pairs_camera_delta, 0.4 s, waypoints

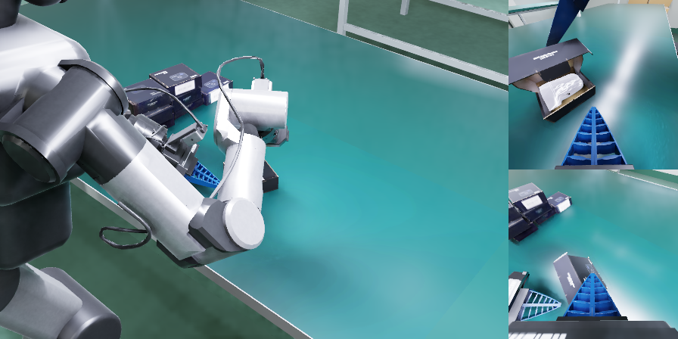R 16 -56 1347, 6 17 98, 100 5 -7, 0. L -83 34 1363, 85 50 16, -19 59 -79, 0. Camera 878, 0 -80 -60

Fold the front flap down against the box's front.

R: position x=-10 y=+45 z=+15 rotation rx=+3.7 ry=-1.7 rz=-1.6 | L: position x=+4 y=+6 z=+5 rotation rx=+0.6 ry=-0.9 rz=+0.7
